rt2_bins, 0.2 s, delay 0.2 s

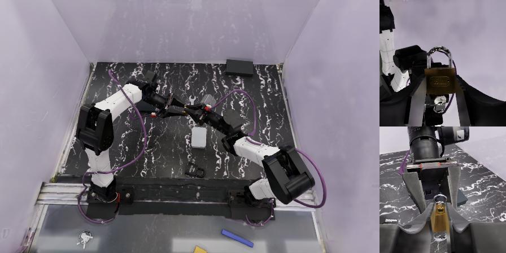R 315 -24 226, 50 86 11, 85 -51 12, 14. L 327 -7 187, -22 -85 -47, 96 -28 6, 36. Camera -130 -46 929, 46 1 -89, 2 -100 0

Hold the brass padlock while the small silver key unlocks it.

0 127 129 127 127 126 112 255 128 128 128 128 128 128 255
